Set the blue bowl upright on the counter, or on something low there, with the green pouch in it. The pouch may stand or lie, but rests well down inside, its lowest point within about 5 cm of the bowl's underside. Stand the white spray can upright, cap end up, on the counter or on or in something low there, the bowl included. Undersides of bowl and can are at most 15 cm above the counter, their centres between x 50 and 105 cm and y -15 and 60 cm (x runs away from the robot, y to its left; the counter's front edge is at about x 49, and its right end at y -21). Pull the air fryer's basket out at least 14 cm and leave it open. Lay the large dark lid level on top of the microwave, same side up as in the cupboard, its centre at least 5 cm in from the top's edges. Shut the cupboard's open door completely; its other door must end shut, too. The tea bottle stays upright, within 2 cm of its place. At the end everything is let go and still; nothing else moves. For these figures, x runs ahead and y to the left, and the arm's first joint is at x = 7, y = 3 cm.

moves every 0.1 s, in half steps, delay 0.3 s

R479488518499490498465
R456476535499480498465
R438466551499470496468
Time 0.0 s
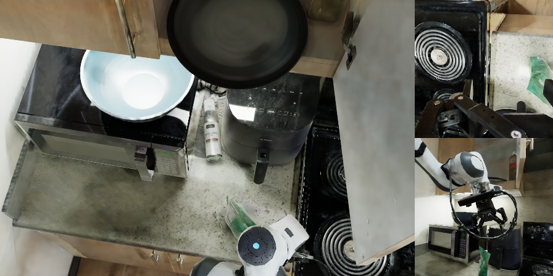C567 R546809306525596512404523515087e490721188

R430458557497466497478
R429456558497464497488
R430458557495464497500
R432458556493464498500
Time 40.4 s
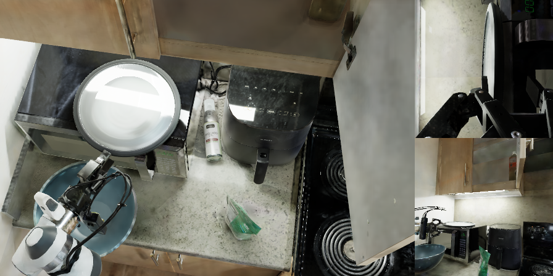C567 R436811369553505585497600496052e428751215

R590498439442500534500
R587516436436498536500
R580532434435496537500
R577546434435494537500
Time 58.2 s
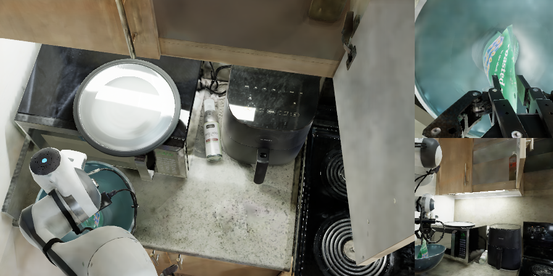C567 R414841345499600499417499444036e481730256

R550384497501504502511
R575414496501504504500
R593450494502502506500
R602486489502502506500
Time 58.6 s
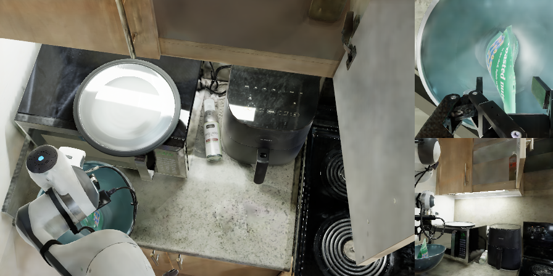C567 R415833346501600501417501445064e482728253

R579504488
R574508492504502507500
R573508493505502509500
R583508495507502508500
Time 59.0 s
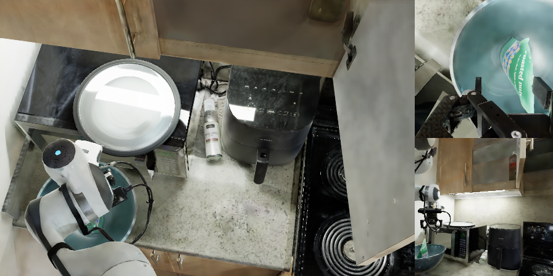C567 R430824345500600502414502448066e485723243

R567504498507500508500
R570504498508500506500
R572504499508500506500
R582504498508502506500
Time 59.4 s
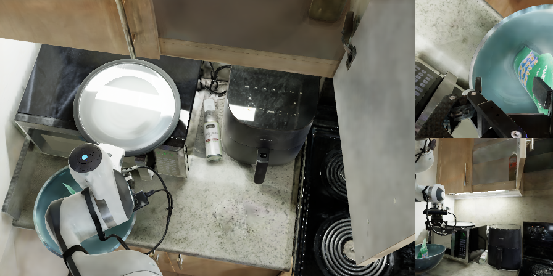C567 R442826345499600504413501451066e487721238

R567502498507500508500
R569504501508502506500
R572506504509502508500
R582508506511502507500
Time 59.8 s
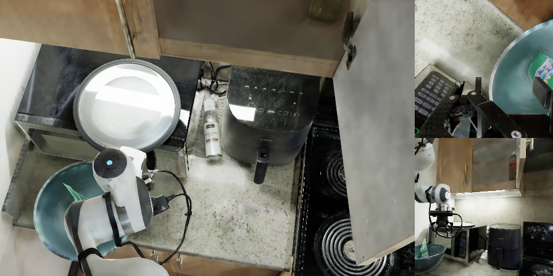C567 R454827344498600506412501453066e488719233

R566508507508500506500
R567510511511502507500
R568514518512504505500
R578518523514504507500
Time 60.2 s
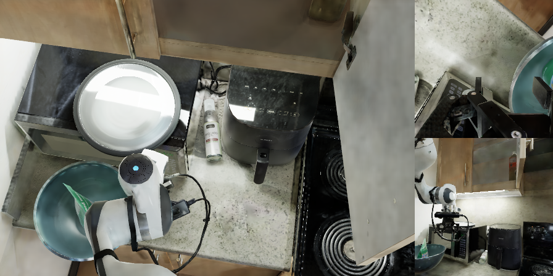C567 R466828344497600509410501456066e489719230

R564514519512502505500
R563518528512504505500
R562524536514506504500
R569530544517506504500
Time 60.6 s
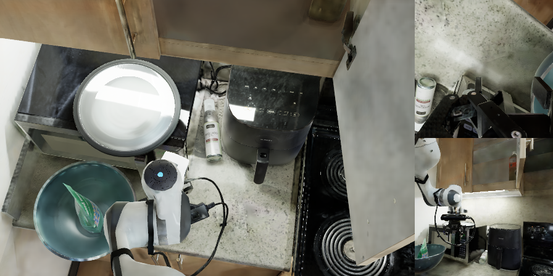C567 R477831346496599513408501460066e491718229

R552528540514504504500
R549538551514506504500
R543546563517508504500
R548554575521508503500
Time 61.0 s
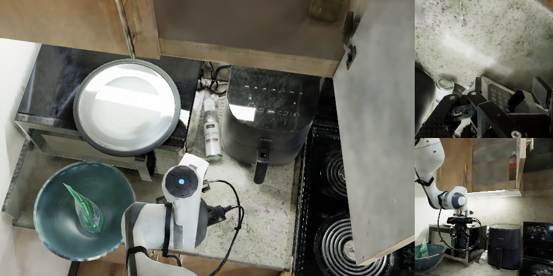C567 R486833349496598519407503464066e492718230

R539550564515506503500
R534554568514508501500
R531556579518510500500
R530558593521512500500
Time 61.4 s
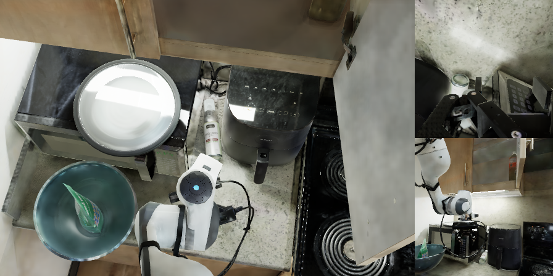C567 R494839356496596529405505471066e495720236

R521550582516510500500
R519556587516510500500
R515556595517512501500
R514558599520512502500
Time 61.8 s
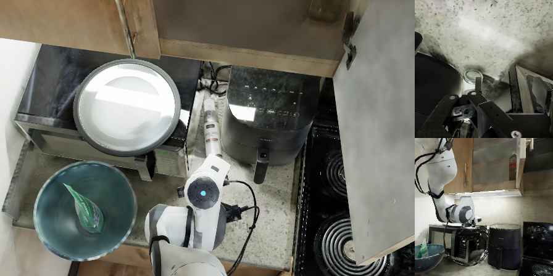C567 R499845364499593537403508476066e497723244

R510556589517510501500
R509552579514508501500
R509546572513508500500
R506538566511506501500
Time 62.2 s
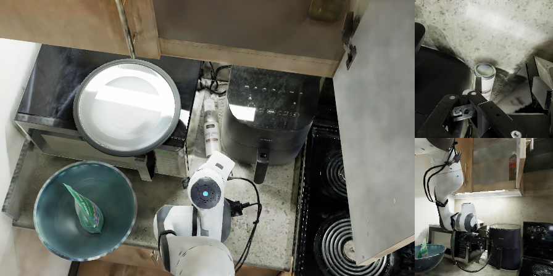C567 R503851373502590544402510483066e499728254

R505534559510504499500
R505532551507504499500
R503530547507504499500
R502528543507502499500
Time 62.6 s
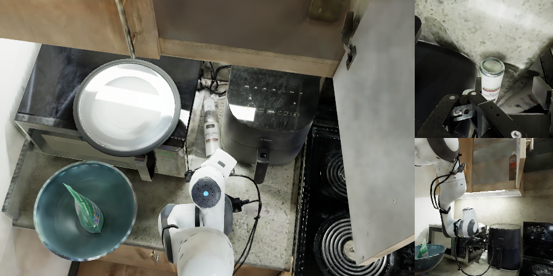C567 R504856379503587549401511488066e498732261

R501528541507502499500
R503528540507502499500
R503526537
R500524531
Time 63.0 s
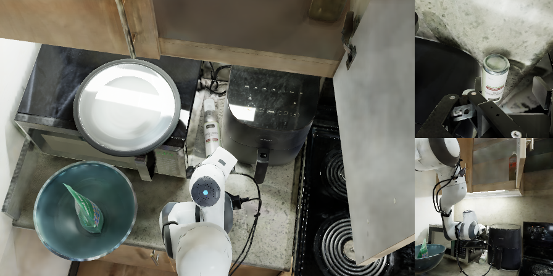C567 R505858383505586551401511491066e497734264

R499520527
R498518525
R498516523
R497516521
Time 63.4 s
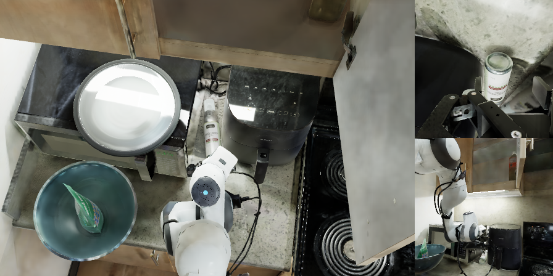C567 R506859384505585552401511492066e497736266

R497516518
R499512514
R499506508
hold
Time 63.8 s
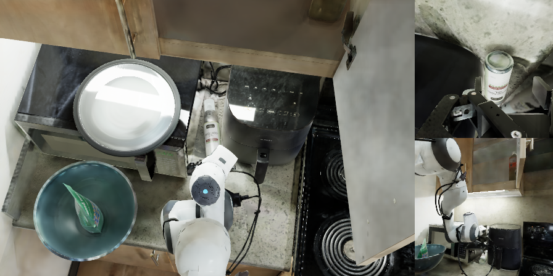C567 R505860386505585553401512492066e497737268

hold
R500496497
R500496494
R500496494
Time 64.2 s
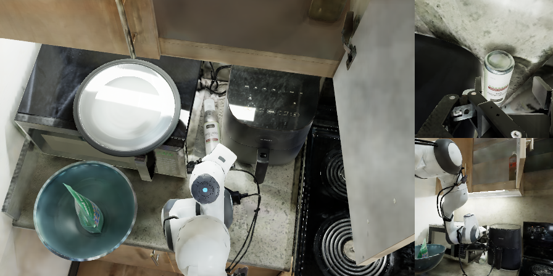C567 R505861388505584553401512491066e497739270

R500496494
R500496494
R500496494
R500498494
R500498494
R501520510506500500500
R502542524511498501500
R502546524511498501500
R502562530511498501500
R503562537511498501500
R505558543511498501500
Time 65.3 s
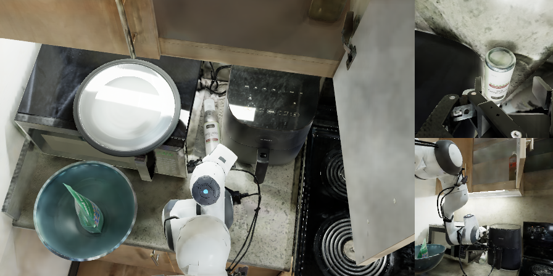C567 R505863389505582556401512491066e497741271

R506554544511498501500
R505544540510500499500
R507538536508500501500
R507532533
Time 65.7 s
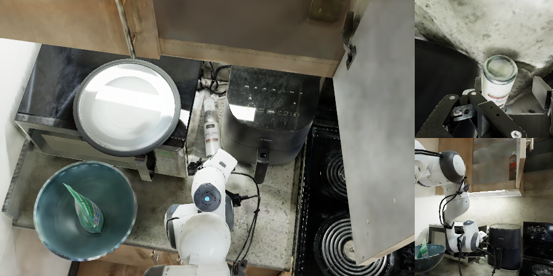C567 R505870391504580560401512491066e497746276

R505528530
R505526530
R505528530
R505528527
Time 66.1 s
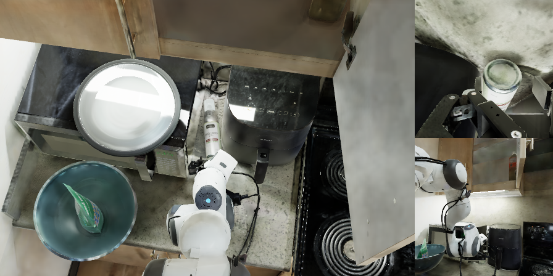C567 R506873394504578562401512491066e497751280

R505526525
R504522520
R504518517
R505516515
